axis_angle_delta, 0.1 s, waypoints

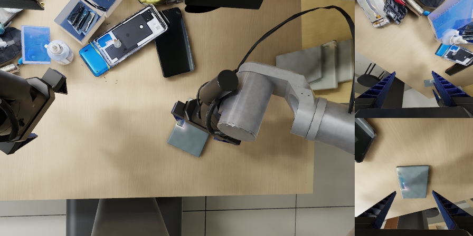R 237 -177 42, -16 6 -99, -43 -90 1, 102. L 269 151 141, -5 -16 -99, 83 -55 5, 102. Camera 286 6 859, -3 -16 -99, 2 -99 16

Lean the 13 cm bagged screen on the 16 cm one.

right position: 0.0 0.1 -0.3; rotation: -0.33 -0.64 -0.69 0.6; gripper: 10.3
left position: -0.1 -0.1 0.0; rotation: 0.04 -0.18 0.98 0.7; gripper: 10.3
